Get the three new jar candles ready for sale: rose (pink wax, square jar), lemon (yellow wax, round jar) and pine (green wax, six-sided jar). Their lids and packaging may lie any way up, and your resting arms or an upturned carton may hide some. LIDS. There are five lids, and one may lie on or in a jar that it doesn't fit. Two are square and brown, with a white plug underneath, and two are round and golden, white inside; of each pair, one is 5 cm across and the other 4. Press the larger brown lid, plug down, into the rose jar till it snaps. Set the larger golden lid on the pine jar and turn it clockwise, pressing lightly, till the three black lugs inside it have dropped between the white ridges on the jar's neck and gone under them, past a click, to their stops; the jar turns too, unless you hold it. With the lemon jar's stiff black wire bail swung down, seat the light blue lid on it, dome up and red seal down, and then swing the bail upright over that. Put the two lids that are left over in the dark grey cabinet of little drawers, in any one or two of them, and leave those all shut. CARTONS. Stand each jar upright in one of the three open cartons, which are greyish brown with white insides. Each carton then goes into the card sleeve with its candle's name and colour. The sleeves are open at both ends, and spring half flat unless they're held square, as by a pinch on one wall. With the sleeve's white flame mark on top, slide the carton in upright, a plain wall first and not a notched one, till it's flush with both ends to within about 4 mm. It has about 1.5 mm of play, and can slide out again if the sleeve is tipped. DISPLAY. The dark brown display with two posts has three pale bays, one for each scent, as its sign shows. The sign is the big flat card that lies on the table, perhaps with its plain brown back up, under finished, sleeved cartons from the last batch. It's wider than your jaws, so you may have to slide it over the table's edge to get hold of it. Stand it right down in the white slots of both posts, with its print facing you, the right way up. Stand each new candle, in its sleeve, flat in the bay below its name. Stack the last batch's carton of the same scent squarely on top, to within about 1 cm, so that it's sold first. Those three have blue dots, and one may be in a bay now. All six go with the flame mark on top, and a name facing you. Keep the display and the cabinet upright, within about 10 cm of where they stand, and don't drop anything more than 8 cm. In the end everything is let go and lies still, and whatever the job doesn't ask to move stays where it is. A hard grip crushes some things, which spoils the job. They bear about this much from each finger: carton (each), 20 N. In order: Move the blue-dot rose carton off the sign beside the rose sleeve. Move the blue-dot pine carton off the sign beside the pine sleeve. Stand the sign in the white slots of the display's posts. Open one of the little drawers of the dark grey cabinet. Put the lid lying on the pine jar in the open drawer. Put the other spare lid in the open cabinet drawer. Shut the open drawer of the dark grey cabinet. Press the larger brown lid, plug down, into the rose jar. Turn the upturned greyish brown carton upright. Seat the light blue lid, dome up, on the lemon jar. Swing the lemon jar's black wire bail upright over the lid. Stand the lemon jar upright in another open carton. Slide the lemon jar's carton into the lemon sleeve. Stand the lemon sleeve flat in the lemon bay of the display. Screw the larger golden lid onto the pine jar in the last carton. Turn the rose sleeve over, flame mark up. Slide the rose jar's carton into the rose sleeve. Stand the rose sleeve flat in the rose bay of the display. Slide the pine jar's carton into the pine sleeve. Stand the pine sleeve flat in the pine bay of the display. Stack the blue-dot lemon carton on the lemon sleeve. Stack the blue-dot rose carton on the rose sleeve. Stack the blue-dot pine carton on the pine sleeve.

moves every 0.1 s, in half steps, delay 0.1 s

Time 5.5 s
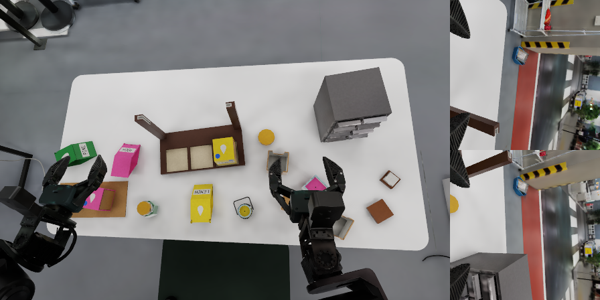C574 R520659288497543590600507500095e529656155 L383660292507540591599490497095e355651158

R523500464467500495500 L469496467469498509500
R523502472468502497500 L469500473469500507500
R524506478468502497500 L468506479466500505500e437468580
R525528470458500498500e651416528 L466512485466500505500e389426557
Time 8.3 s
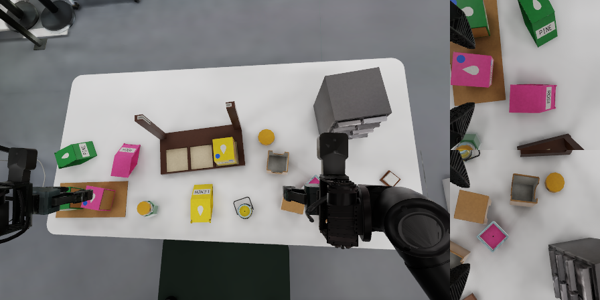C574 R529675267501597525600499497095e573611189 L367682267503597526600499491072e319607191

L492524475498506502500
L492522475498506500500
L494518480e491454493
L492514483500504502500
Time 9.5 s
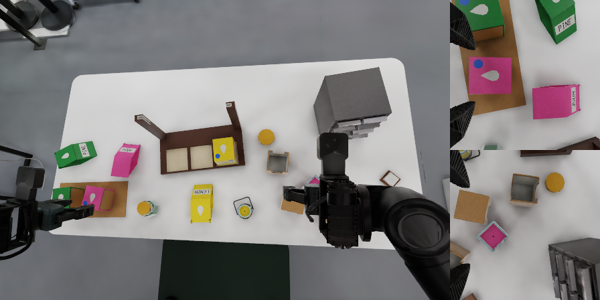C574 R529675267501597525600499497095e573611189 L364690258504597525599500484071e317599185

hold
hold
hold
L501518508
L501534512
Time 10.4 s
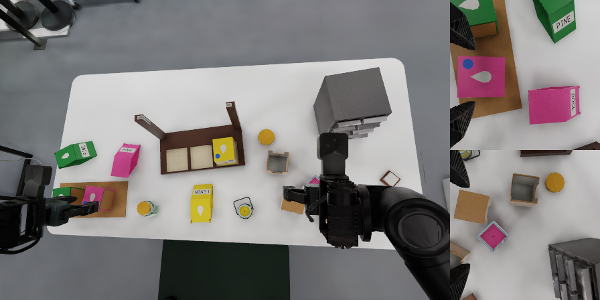C574 R529675267501597525600499497095e573611189 L364696261504597525599500484071e318604187

L504516502
L502512502
L500514502
L502516502
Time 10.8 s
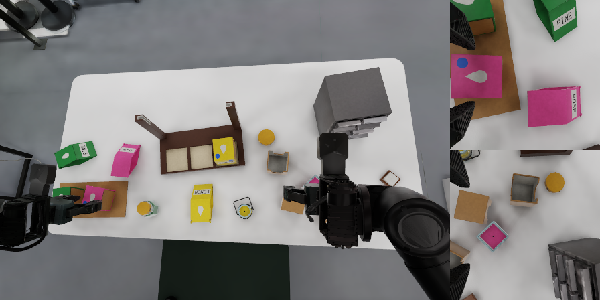C574 R529675267501597525600499497095e573611189 L364699262504597526599500484071e319608187

L504516502
L504514500
L504508500500502498494
L504502498500502498494
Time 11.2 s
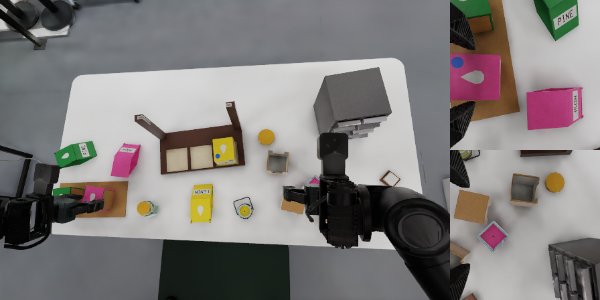C574 R529675267501597525600499497095e573611189 L364702263504597526599500484071e320611187

L502502496498500500488
L500500498498500500488
L502502500500500500488
L500502500500500500488
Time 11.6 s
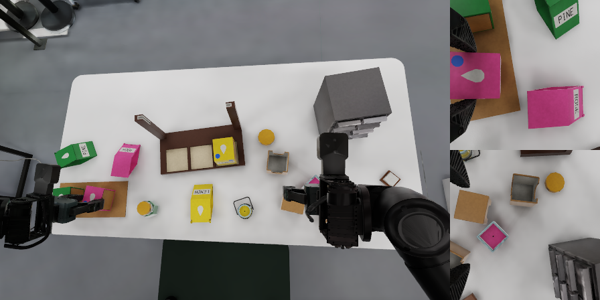C574 R529675267501597525600499497095e573611189 L364702262504597525599500484062e320611187

L500500498500500500494
L500500498500500500494
L500502498500500500494
L500502498500500500504
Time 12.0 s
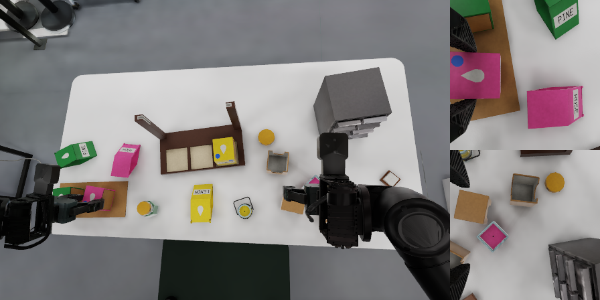C574 R529675267501597525600499497095e573611189 L364702262504597526599500484062e320611187

hold
hold
L500486498
L500470498
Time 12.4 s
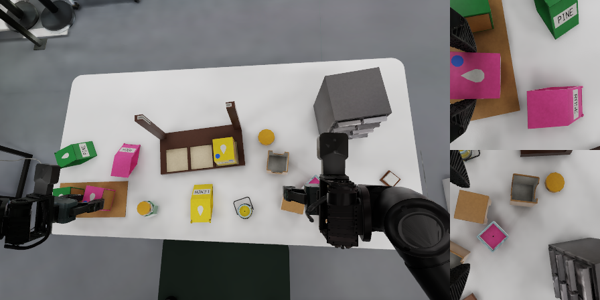C574 R529675267501597525600499497095e573611189 L364702262504597525599500484062e320610187

L500440502
L498422502
L499400494
L505396486500502504500
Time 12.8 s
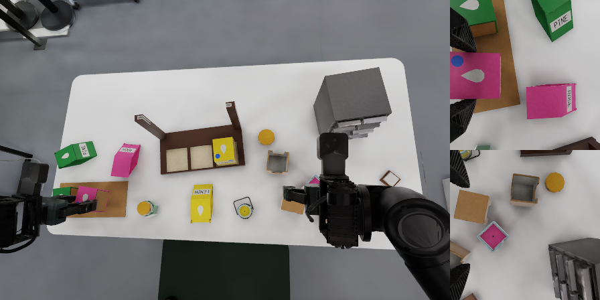C574 R529675267501597525600499497095e573611189 L365690261505597524599499485062e317602187

L501428486502502504500e502356504
L511442511506500495500e502386504
L510434519e501398514
L508438547502498500500e519334554
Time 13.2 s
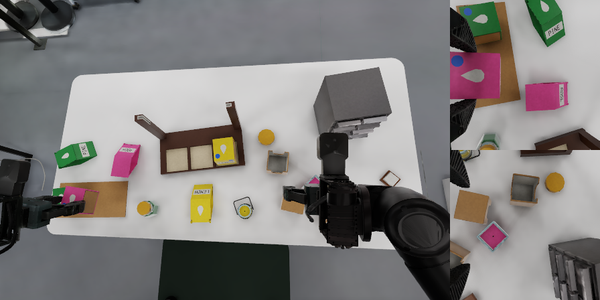C574 R529675267501597525600499497095e573611189 L366677260504597524599500485062e317591188

L518458561504502500500e529328574
L512470589e554316599
L497480613503498508500e577350615
L504492628501498508500
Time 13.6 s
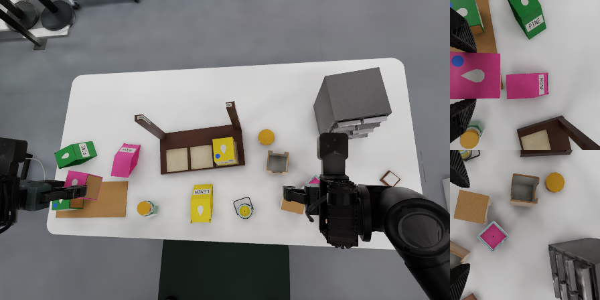C574 R529675267501597525600499497095e573611189 L371671273507597525599497484062e323569201

L523508620
L524512622
L521530615
L518548607
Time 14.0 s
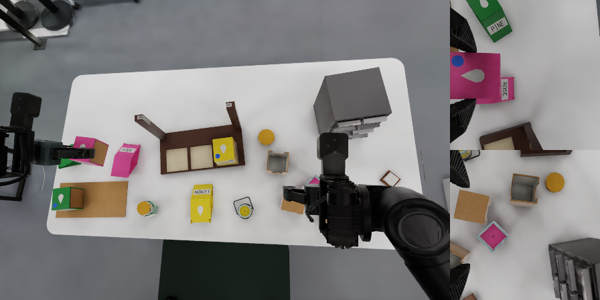C574 R529675267501597525600499497095e573611189 L374672297505597525599499485062e340560224

L515572597
L513582593
L509582579
L509576570
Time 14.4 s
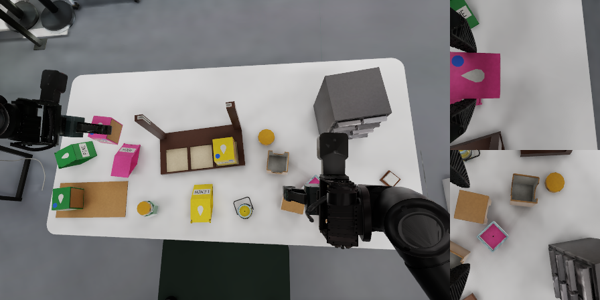C574 R529675267501597525600499497095e573611189 L376685316505597525599499485062e355569240

L507554550
L507538535
L506516520
L505504508
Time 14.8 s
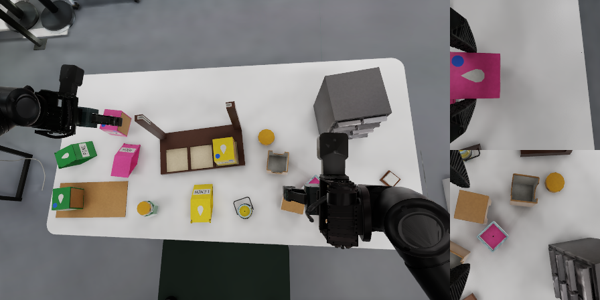C574 R529675267501597525600499497095e573611189 L377695325504597525599500485062e365580247

L504498504
L504496504
L504496504
L504496504
L504496504
L502498502
L502498502
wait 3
L500512500502500500500
L500522502504500500500
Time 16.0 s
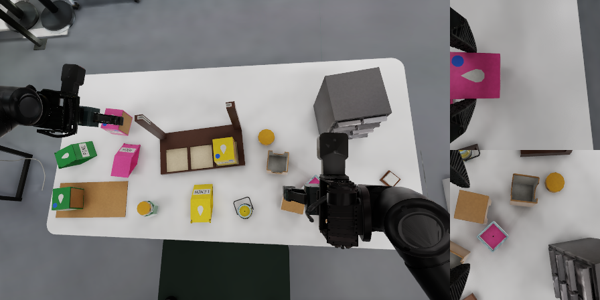C574 R529675267501597525600499497095e573611189 L378695326504597526599500485062e366581247

L498524496
L497520494
L498518498
L498518498
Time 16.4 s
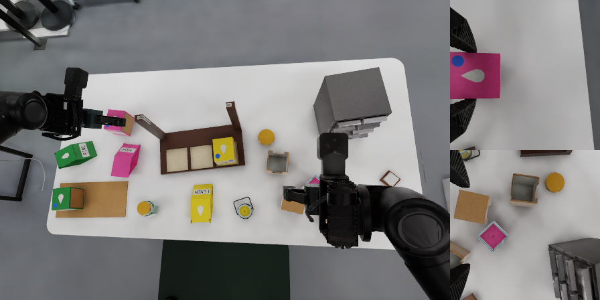C574 R529675267501597525600499497095e573611189 L378699326505596527599500485062e366583247

L500516498
L498514498
L498516500
L498512500500500500514
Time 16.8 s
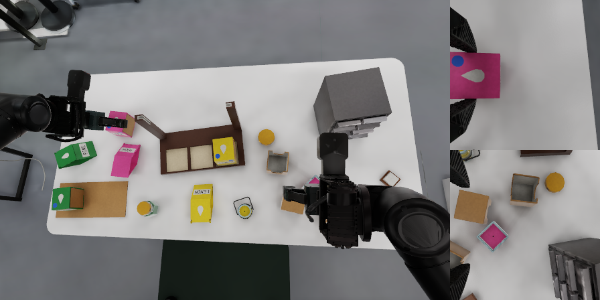C574 R529675267501597525600499497095e573611189 L378702326505596527599500485062e366584248

L498506498500500500510
L498504498500500500508
L498504496
L498504496
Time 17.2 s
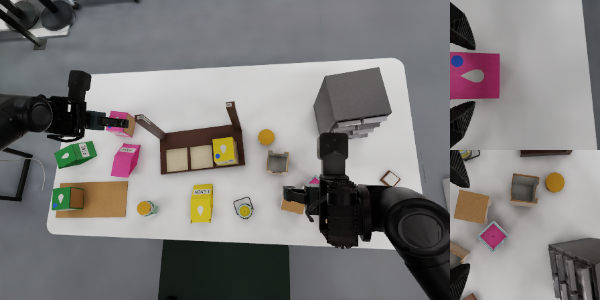C574 R529675267501597525600499497095e573611189 L378702326505596527599499485071e366585248

L498504496
L498502498
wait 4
L499486494
L499470490
L496442482502500500507
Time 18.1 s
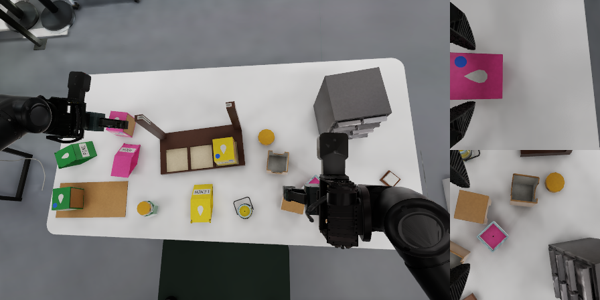C574 R529675267501597525600499497095e573611189 L377701325504596527599500485071e364583247

L491426473502500500507
L472442442506494499506
L452468414510490499500
L441490387508490497500
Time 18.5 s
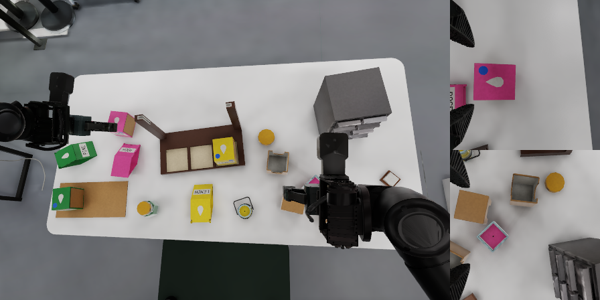C574 R529675267501597525600499497095e573611189 L372691317502595530599502487078e352573239

L443492387510490497500
L445494389510488497500
L445498387510488497500
L445498389512488497500e402576332
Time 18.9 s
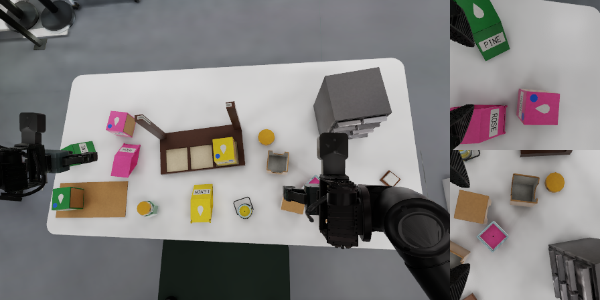C574 R529675267501597525600499497095e573611189 L359690295499593537600503495078e330574216

L444494401510488495500e419652305
L482496437507492491500
L486490453513490491500
L485490463510494497500e522640393
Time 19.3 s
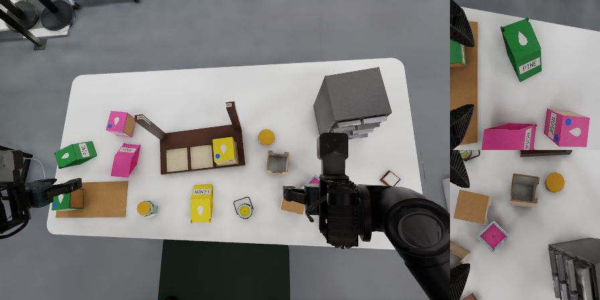C574 R529675267501597525600499497095e573611189 L348691276497591541600503501078e317597184

L468498441509488493500e541616382
L456500438514490497500
L452520418510490497500
L468520439506492497500
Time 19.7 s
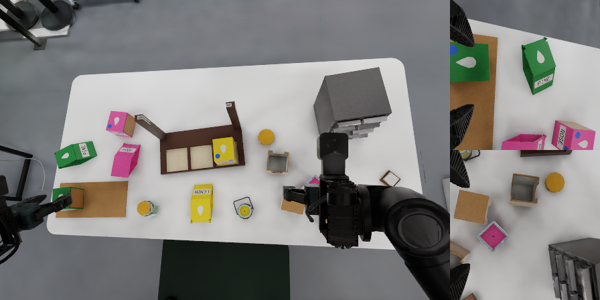C574 R529675267501597525600499497095e573611189 L341692264496588548600501506078e324619161

L480516456504494498500
L492506481
L499500494
L500496502
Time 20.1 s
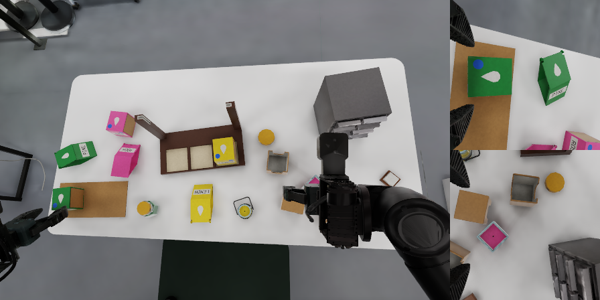C574 R529675267501597525600499497095e573611189 L337695256495587549600500510078e329622150

hold
hold
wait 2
L501516512
L502532518
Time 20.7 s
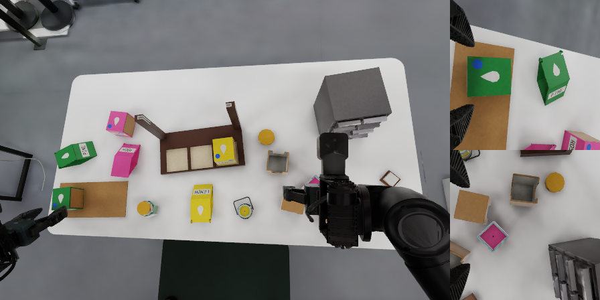C574 R529675267501597525600499497095e573611189 L337695257495587550600500510078e329622150

L503532514
L503526512
L499522512
L499520510
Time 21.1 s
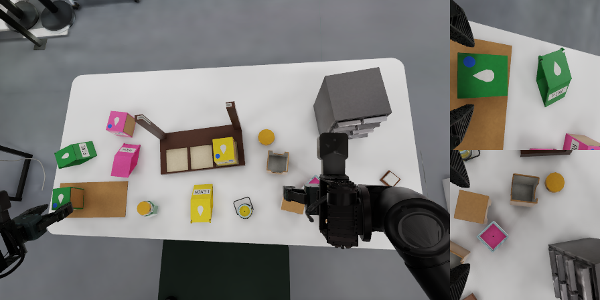C574 R529675267501597525600499497095e573611189 L337700260496587550600500510078e328623153

L501514508
L501512506
L499514506
L499514508
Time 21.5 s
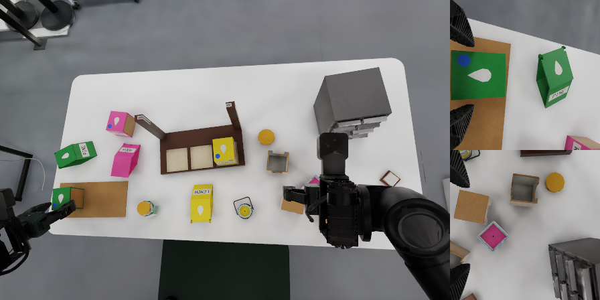C574 R529675267501597525600499497095e573611189 L337703261496587550600500509078e328623154

L499514508
L499512506
L500506502500498500494
L500502500500498500494
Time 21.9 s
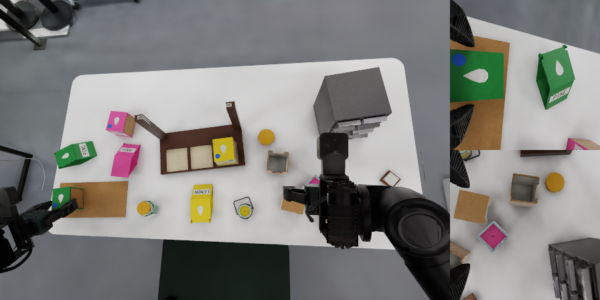C574 R529675267501597525600499497095e573611189 L337705263496587550600500510078e328624156

L500502500500500500488
L500502500500500500488
L502502500498500500488
L500500500498500500488
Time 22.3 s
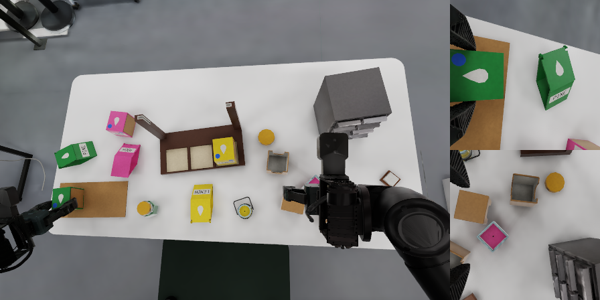C574 R529675267501597525600499497095e573611189 L337705263495587550599500510068e328624156

L498500500500500502488
L500500500500500500488
L500500500500500500494
L500500500500500500494
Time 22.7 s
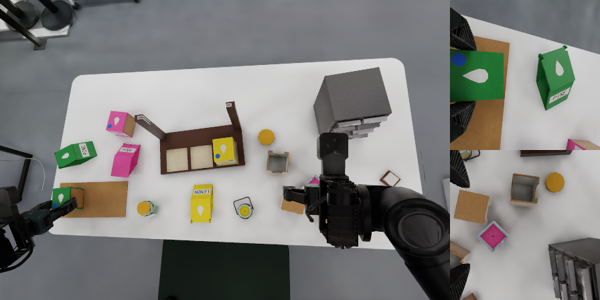C574 R529675267501597525600499497095e573611189 L337705263495587550599500510062e328624156

L500500500500500500494
L500500500500500500504
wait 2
L500486500
L500470500
L499442506
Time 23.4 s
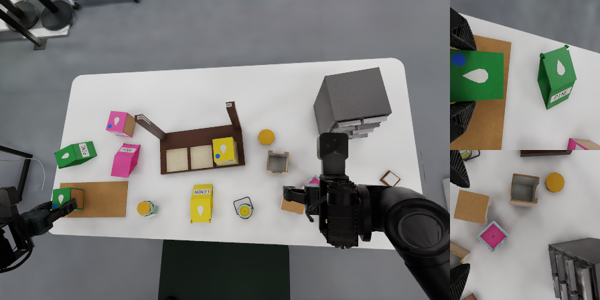C574 R529675267501597525600499497095e573611189 L338704262496587549599499510062e327624156

L497422510
L496398520
L495382531
L496372539
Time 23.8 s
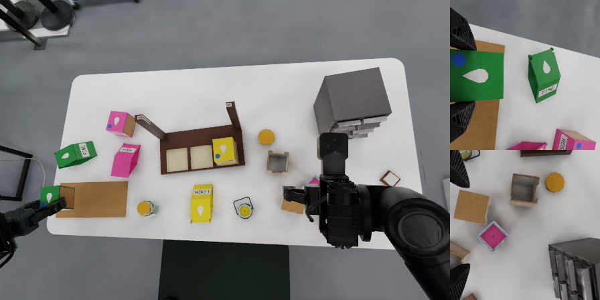C574 R529675267501597525600499497095e573611189 L339689263496588548599499510062e325620158

L494372541
L494382545
L495390551
L498410564
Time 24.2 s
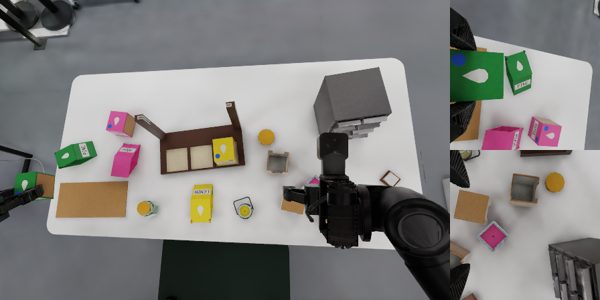C574 R529675267501597525600499497095e573611189 L339666270496587548600499510062e319610168

L501426578
L503460580
L507484576
L507498572
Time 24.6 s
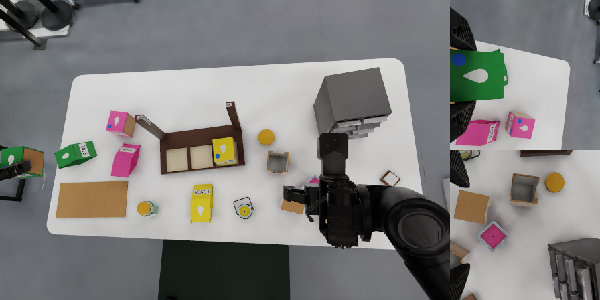C574 R529675267501597525600499497095e573611189 L341654285496587550599499510062e316596181

L503498550
L500500548
L506502562
L507498574
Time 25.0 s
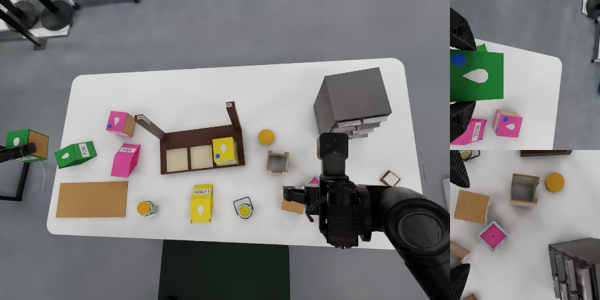C574 R529675267501597525600499497095e573611189 L342654297496587550599499510062e317585192

L503502552
L503506554498502502500
L506512564
L507510574
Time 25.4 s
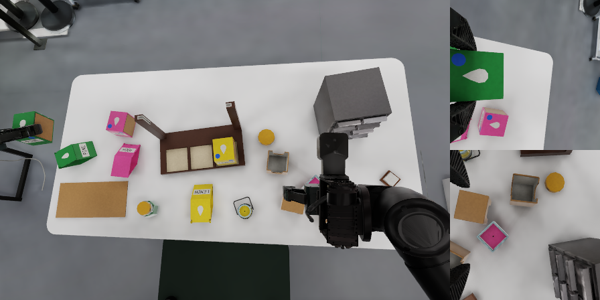C574 R529675267501597525600499497095e573611189 L344654309496587549600499509062e322576204

L504532562
L503550552
L502552538
L501558528
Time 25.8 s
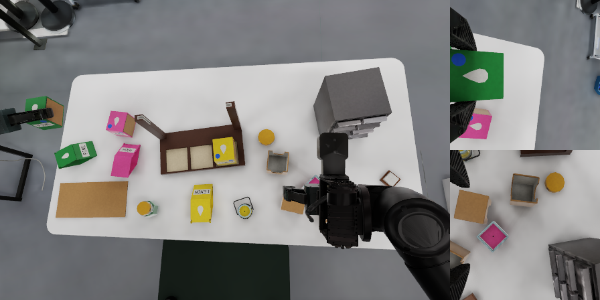C574 R529675267501597525600499497095e573611189 L345660321496587549600499509062e328572216

L500566526
L502574520
L501548512
L501548510
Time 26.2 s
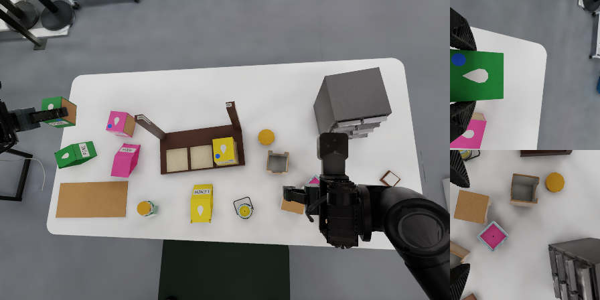C574 R529675267501597525600499497095e573611189 L346672326496587549600500509062e333576223

L500558516
L501574514
L499558508
L499548508
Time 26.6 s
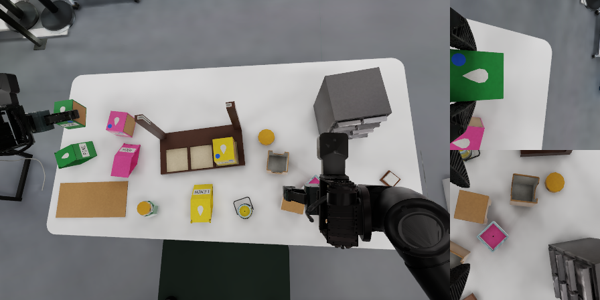C574 R529675267501597525600499497095e573611189 L346684328496587549600500509062e336580228

L499542510
L501540510
L501532508
L501524508
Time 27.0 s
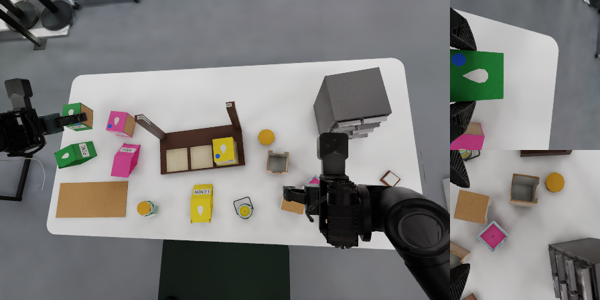C574 R529675267501597525600499497095e573611189 L346692330496587549600500509062e339584231

L501516506
L503512506
L503512508
L503512508
